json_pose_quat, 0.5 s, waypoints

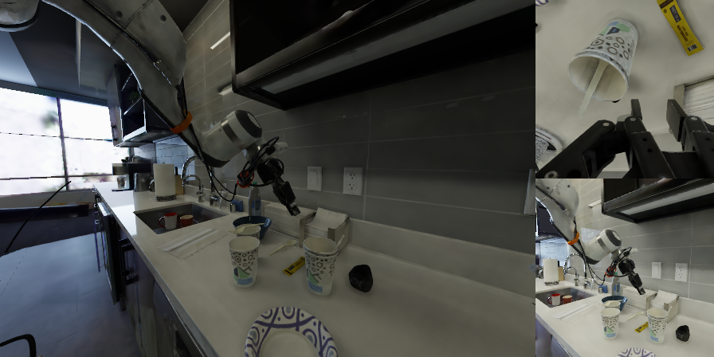R 615 -80 190, 20 -51 -84, 63 72 -29, 30. Camera 186 -359 340, 74 67 -10, 67 -74 0
{"arm": {"position": [0.615, -0.080, 0.190], "rotation": [0.183, 0.301, 0.910, -0.218], "gripper": 0.030}}

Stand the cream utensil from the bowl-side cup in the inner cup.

{"arm": {"position": [0.626, 0.014, 0.170], "rotation": [-0.073, 0.121, 0.985, -0.096]}}
